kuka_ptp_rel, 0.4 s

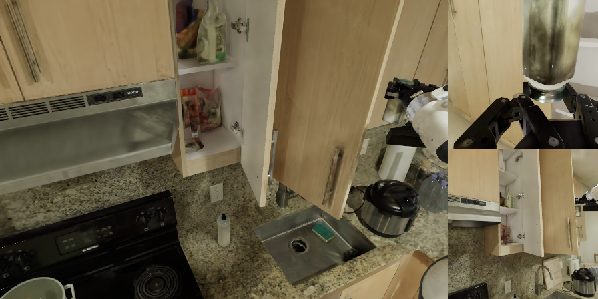R joints 18 -35 -65 -98 -153 192 124, 367 -518 975, 80 -60 0, 60 80 0, 45. Camera -134 267 1282, 75 -36 -55, -44 -90 0

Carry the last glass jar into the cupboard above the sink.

PTP_REL {A1 25.90, A2 -3.00, A3 -19.46, A4 9.32, A5 12.48, A6 3.38, A7 -16.43}
GRIP(4.1)
